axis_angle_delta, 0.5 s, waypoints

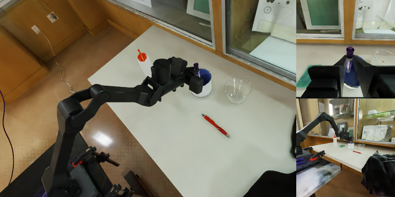R 647 -20 129, 93 -3 -36, -2 -100 1, 13. Camera 310 -403 704, 17 60 -78, 70 -63 -34

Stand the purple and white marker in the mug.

position: -0.1 0.0 -2.0; rotation: 0.35 0.93 -0.12 0.2; gripper: 3.5
